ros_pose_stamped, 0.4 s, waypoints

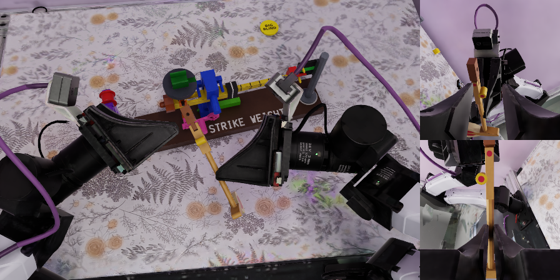R 154 -13 270, 15 99 0, 51 -8 -86, 8. L 206 66 320, 49 -84 26, -53 -5 85, 34. Camera -47 19 813, 42 -2 -91, -7 -100 -1
right_pose: {position: {x: 0.1543, y: -0.0128, z: 0.2704}, orientation: {x: -0.695, y: -0.138, z: -0.239, w: 0.664}}
right_gripper: {position: 0.0077}
left_pose: {position: {x: 0.2058, y: 0.0664, z: 0.3197}, orientation: {x: 0.610, y: 0.007, z: 0.390, w: 0.690}}
left_gripper: {position: 0.0337}

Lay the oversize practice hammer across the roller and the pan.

right_pose: {position: {x: 0.1475, y: -0.0123, z: 0.2975}, orientation: {x: -0.651, y: -0.151, z: -0.260, w: 0.697}}
right_gripper: {position: 0.0000}
left_pose: {position: {x: 0.2056, y: 0.0668, z: 0.3400}, orientation: {x: 0.589, y: 0.005, z: 0.405, w: 0.699}}
left_gripper: {position: 0.0335}
